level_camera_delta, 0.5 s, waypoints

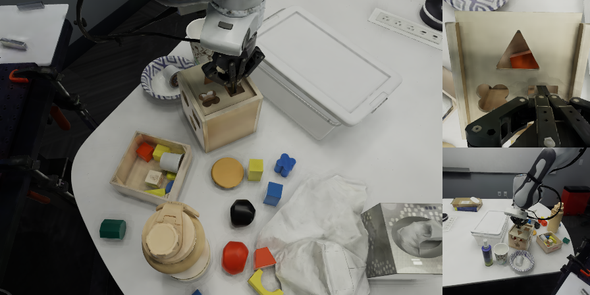R 22 483 398, -1 100 -1, 90 1 43, 0. Camera 612, 0 89 46, 100 0 0

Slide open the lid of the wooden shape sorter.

R480500547501500500500
